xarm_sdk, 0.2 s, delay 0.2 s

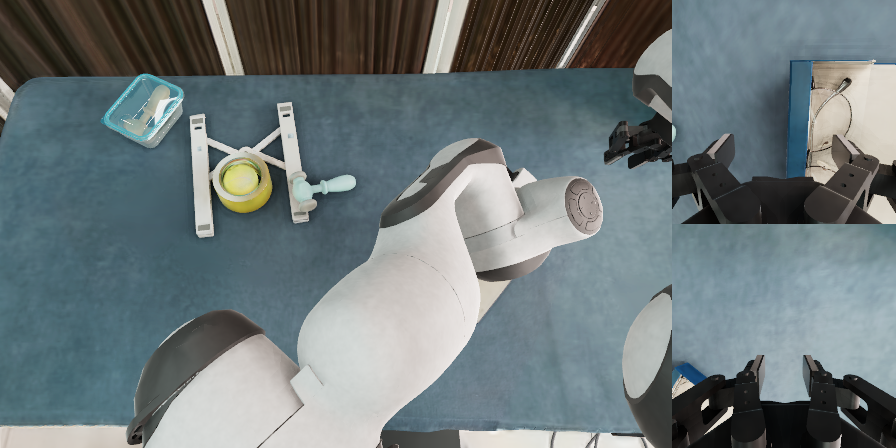R 640 -493 163, 13 15 -98, -9 -98 -16, 35. L 562 -218 35, 29 31 -91, -58 -70 -42, 85. Camera 206 -30 867, 40 1 -91, 1 -100 -1
right.set_servo_cartesian([639.9, -493.2, 163.4, -170.8, -6.8, -6.1])
right.set_gripper_position(353)
left.set_servo_cartesian([562.0, -217.8, 35.2, -155.1, -1.2, -40.2])
left.set_gripper_position(850)

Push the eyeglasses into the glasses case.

right.set_servo_cartesian([598.8, -472.5, 145.1, -170.2, -9.0, 9.8])
right.set_gripper_position(233)
left.set_servo_cartesian([555.4, -212.5, 39.4, -157.7, 0.1, -41.2])
left.set_gripper_position(848)
